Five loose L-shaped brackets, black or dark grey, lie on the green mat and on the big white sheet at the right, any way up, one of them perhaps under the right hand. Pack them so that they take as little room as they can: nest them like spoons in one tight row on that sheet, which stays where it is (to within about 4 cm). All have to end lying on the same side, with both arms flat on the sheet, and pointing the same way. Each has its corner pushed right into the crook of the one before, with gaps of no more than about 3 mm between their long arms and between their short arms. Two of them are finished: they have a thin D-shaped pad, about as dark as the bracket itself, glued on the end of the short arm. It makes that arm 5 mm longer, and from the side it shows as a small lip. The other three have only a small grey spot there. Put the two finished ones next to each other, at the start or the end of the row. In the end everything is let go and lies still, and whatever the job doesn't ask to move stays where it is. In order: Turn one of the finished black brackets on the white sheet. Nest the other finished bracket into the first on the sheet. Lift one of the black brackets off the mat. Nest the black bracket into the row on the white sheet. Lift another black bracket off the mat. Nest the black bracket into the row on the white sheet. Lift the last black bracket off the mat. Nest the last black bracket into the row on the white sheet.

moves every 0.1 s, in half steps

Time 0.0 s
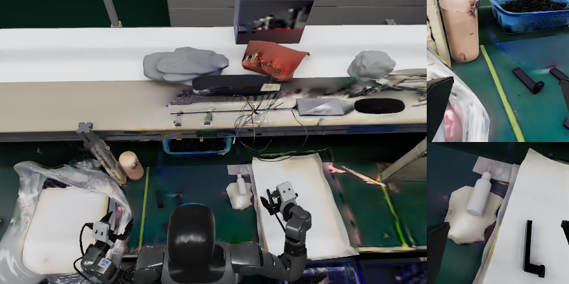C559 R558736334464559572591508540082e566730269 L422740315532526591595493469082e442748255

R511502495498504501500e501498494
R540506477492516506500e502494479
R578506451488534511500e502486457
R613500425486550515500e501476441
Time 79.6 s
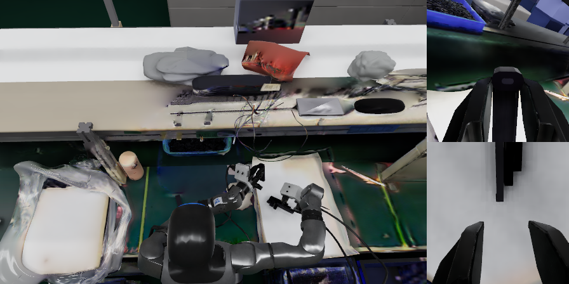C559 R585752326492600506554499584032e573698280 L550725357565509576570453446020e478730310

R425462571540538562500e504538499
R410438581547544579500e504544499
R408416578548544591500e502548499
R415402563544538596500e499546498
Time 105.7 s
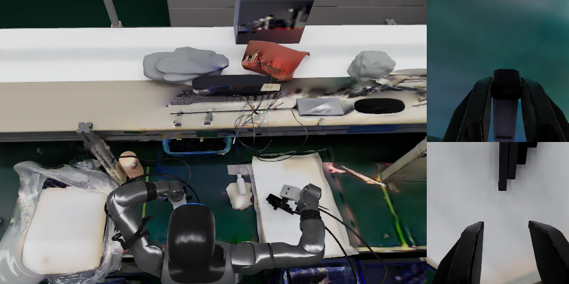C559 R588752322503600498551500586032e573696280 L472758330500600499405500469020e437686313

L518504495497500492490e503504505
L540506487492500481490e507508507
L565504477487500470490e510512510
L589502470483500458490e515516514
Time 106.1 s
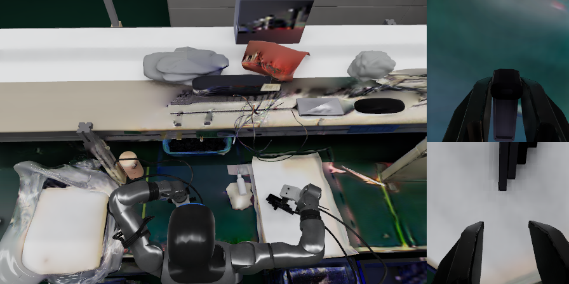C559 R588752322503600498551500586032e573696280 L479759327511599493405508468020e439688314

L609494464479498449490e517520517
L627484459475494439490e521526520
L641470454471490433490e524530520
L650452453466484426490e526534521
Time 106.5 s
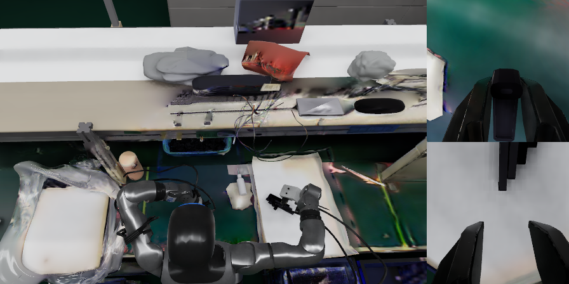C559 R588752322503600498551500586032e573696280 L501757319545587479415535461020e443693318

L655432457461478422490e528538520
L653410465453470418490e530544518
L646390479449462416490e530546516
L633376499445454417490e531548513
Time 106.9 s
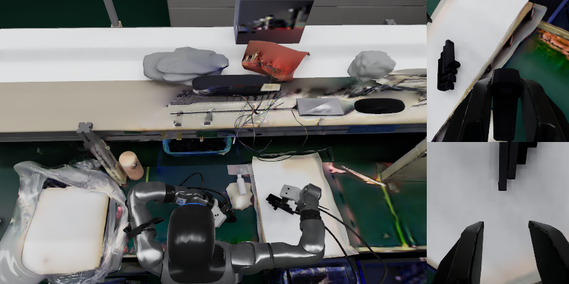C559 R588752322503600498551500586032e573696280 L527744312583548472447554434020e449702321

L613368517440448420490e533550509
L592368541435442423490e532552505
L570378566430438429490e532552500
L547394586424434436490e532552497
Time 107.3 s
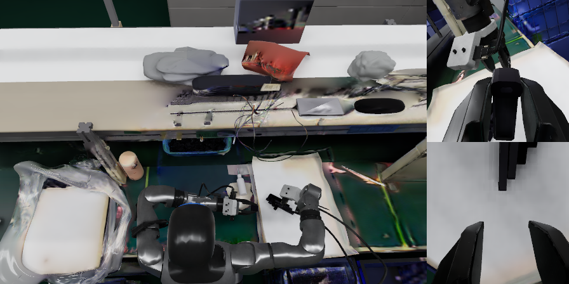C559 R588752322503600498551500586032e573696280 L544725319600500496496532405020e455712322

L525418599421432445490e532550493
L507444605418432452490e529548490
L491472603420434461490e528546488
L479498597420438468490e527542486
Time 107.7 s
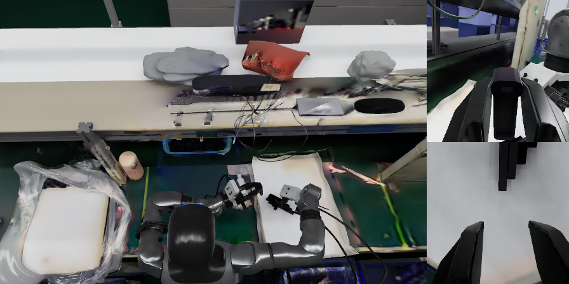C559 R588752322503600498551500586032e573696280 L545718337589485543540480410020e460721320

L473520581423444476490e526538485
L473536567427450482490e523534484
L474544550433458488490e521528485
L475546534440466490490e517524486
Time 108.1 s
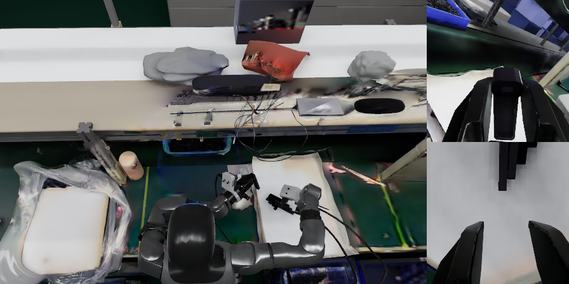C559 R588752322503600498551500586032e573696280 L540727348571504571559442444020e464727317

L480540521451472492490e514518488
L486530512465480495490e512512492
L493516505479488498490e507506495
L496504501491496497490e503504498
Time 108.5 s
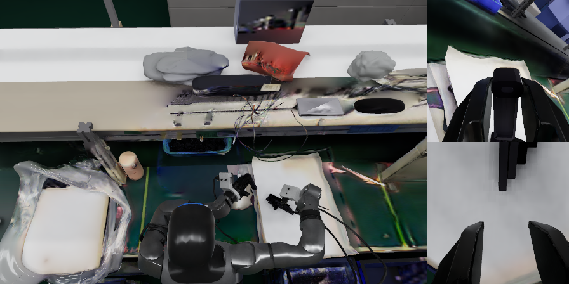C559 R588752322503600498551500586032e573696280 L538733351562519576564432465020e466729315

L501494497
L502492496
L503490493
L503490493
L503490493
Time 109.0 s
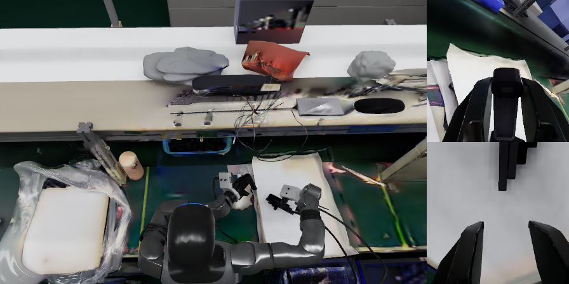C559 R588752322503600498551500586032e573696280 L538734351562520576564431466020e466730315

L502490496
L501492497
L500496500
hold
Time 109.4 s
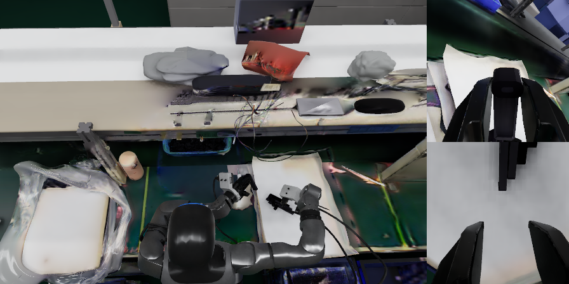C559 R588752322503600498551500586032e573697280 L538733350563519576563430465020e466730315

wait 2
R485496513507504510500e501506502
R440484544523514533500e503516501
R384456578541526564500e504528502
R342420592550532590500e504534502
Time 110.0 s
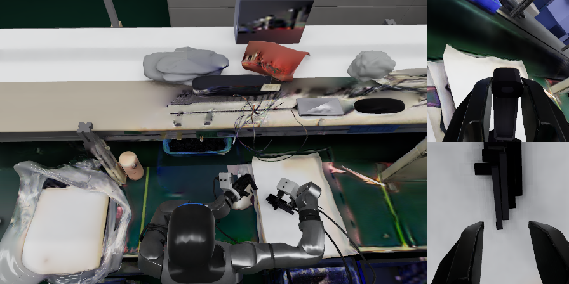C559 R576748330481597515561500580032e573700280 L538733350563518576563430465020e466730315

R333388579546526602500e504536502
R354380552536516594500e501532502
R398402524523506569500e501522502
R446444506511500536500e500512500
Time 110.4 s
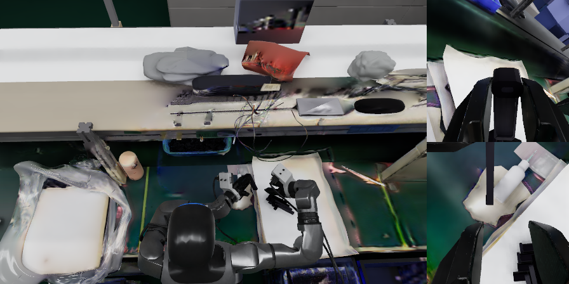C559 R555732339441572535565517574032e574705281 L538733350563518576563430465020e466730315

R478474500505498514500
R491490501
R493494500
R493496500
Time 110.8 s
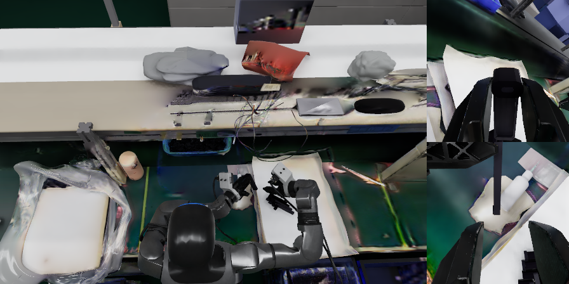C559 R554730339439570536564518574032e573705281 L538733350563518576563430465020e466730315

R493496500
R496496501
R496498501
hold
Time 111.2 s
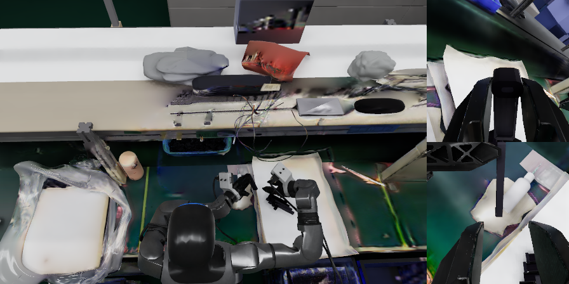C559 R553730339438570536564518575032e573705281 L538733350562518576563430465020e466730315

hold
hold
hold
R491522501
R484542501498502501500
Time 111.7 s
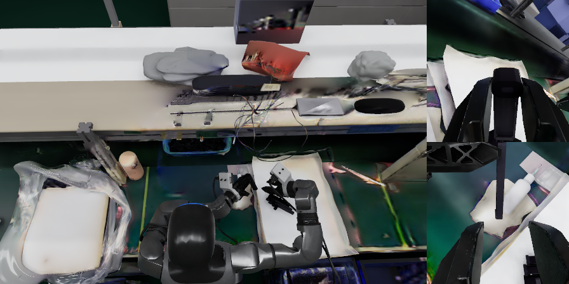C559 R552731339437569537564518575032e573706281 L538733350562518576563430465020e466730315

R480550499
R485548496
R491532497
R492526498
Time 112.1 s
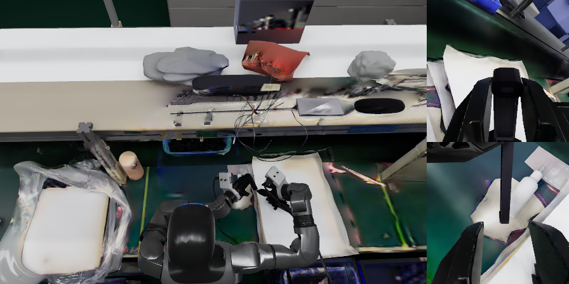C559 R549738339437568537564519574032e573711280 L538733350562518576563430465019e466730315

R491524501
R489524502
R492520503
R494518502
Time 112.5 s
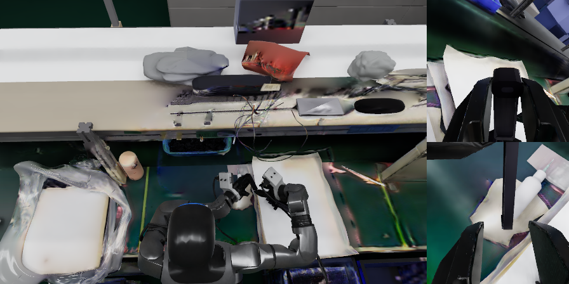C559 R547741340437568536564520574032e573713281 L538733350562518576563430465020e466730315

R494518502498502497500
R494520502
R494516502
R497512499
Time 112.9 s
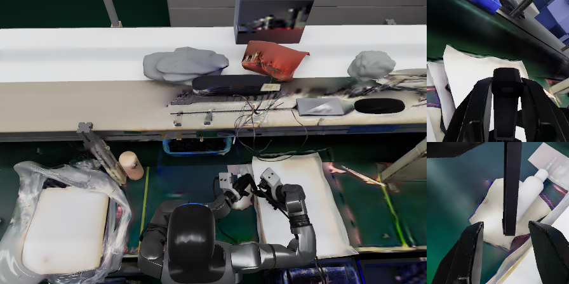C559 R546743340437569537565520573032e572714281 L538733350562518576563430465019e466730315

R500508500
R502506499
R502506499
R502504499
R502504499
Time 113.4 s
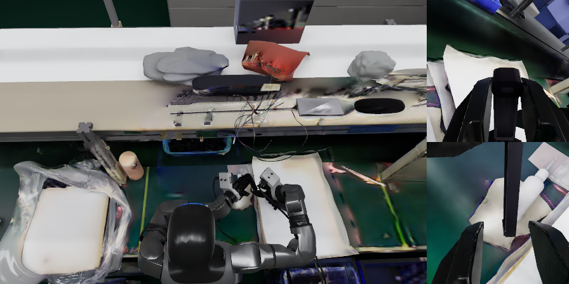C559 R546743340437569536565520573032e572714281 L538733350562518576563430465019e466730315

R502504499
hold
hold
hold
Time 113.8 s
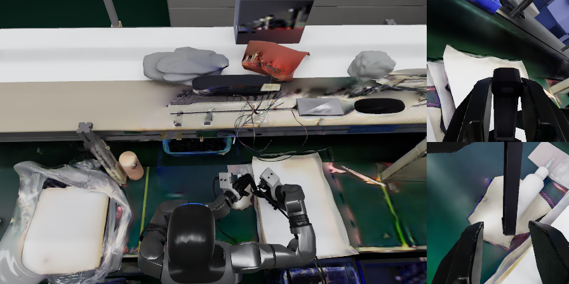C559 R546744340438570536565520573032e572714281 L538733350562518576563430465019e466730315

hold
R500500500500500500467
R500500500500500500467
R500500500500500500482
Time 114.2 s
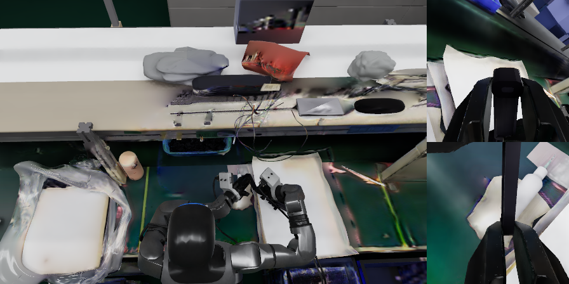C559 R546744340438570537565519573007e572714281 L538733350563518576563430465020e466730315

R499500498499498503493
R499500498501498502493
R499500498500498500493
hold
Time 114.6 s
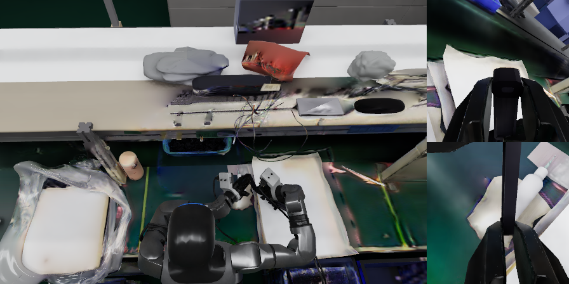C559 R546744340438569536565519574007e572714281 L538733350563518576563431465020e466730315

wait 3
L500500500500500500531
L500500500500500500531
L500500500500500500524
R504500502 L502500499500500500506
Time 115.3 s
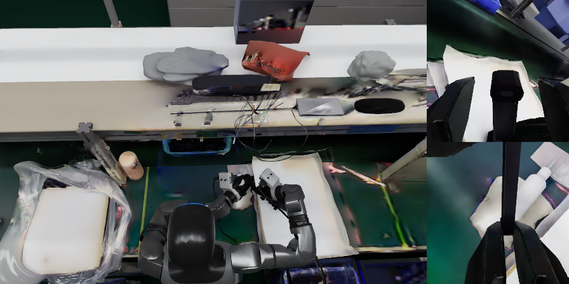C559 R545744340437570535564520574007e572714281 L538733350563518576563430465049e466730315

R504500502
hold
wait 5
R522508519499500498493
R544514535497500495493
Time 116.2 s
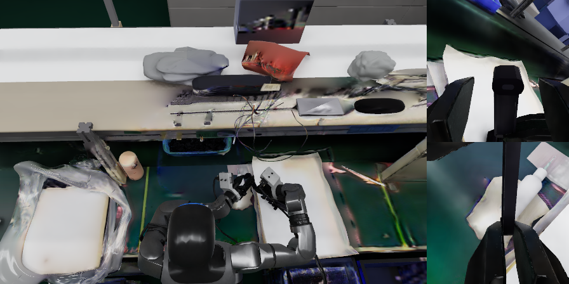C559 R548743342438569536564519574007e572714282 L538733350562518576563430465049e466730315

R560524520493498483493
R564534490489494474493
R562536462486490466493
R560532454486490461493
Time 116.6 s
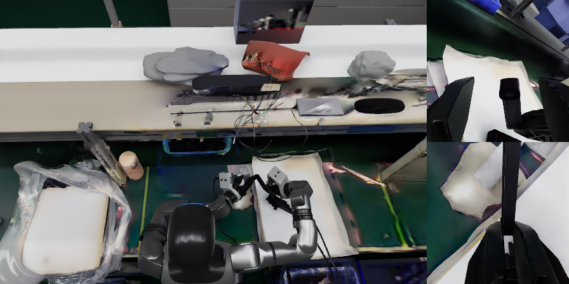C559 R559749340449581530565513575007e573710284 L538732350562518576563430465049e466730315

R557528446484488460493
R554522448486486461493
R555512453487486460493
R555508453487486460494
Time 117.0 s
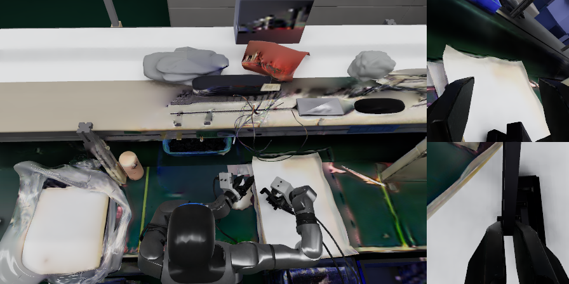C559 R569754329469594516562507578007e574704279 L538732350562518576563430465049e466730315

R553508456487486463494
R548508464487486467494
R539506476492488474493e498476494
R531512478494492480494
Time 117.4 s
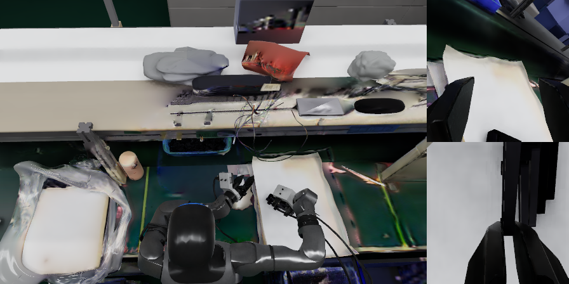C559 R578755322487599506557503582007e574700277 L538732350562518576563430465049e466730315

R523514484494494485494
R518514488496496488493
R519516485495496489493
R515514487496498491493
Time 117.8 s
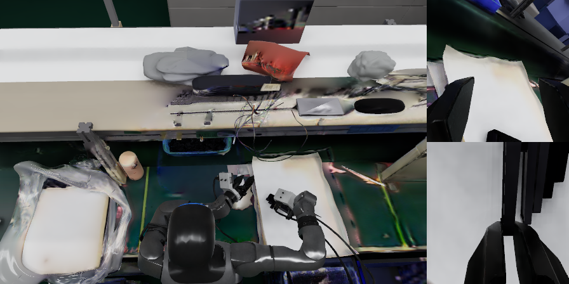C559 R580758320493600504555501584007e574699276 L538732350562518576563430465049e466730315

R512512489497498492493
R513512486494498492493
R514512485494498492493
R514512488495498493493
